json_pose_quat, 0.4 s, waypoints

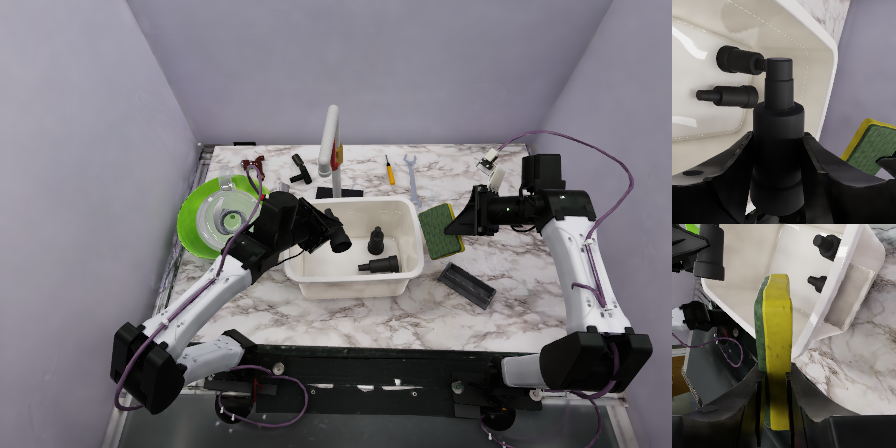R 277 -159 285, 28 80 -54, 41 -61 -68, 13. L 288 107 229, 71 -46 -53, 28 -51 81, 37. Camera -162 30 974, 53 8 -85, 10 -99 -3
{"right": {"position": [0.277, -0.159, 0.285], "rotation": [0.426, -0.867, -0.127, -0.225], "gripper": 0.013}, "left": {"position": [0.288, 0.107, 0.229], "rotation": [0.387, 0.820, 0.306, 0.290], "gripper": 0.037}}

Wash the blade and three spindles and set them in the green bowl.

{"right": {"position": [0.274, -0.179, 0.279], "rotation": [0.420, -0.878, -0.118, -0.199], "gripper": 0.000}, "left": {"position": [0.352, 0.127, 0.237], "rotation": [0.400, 0.820, 0.281, 0.297], "gripper": 0.000}}
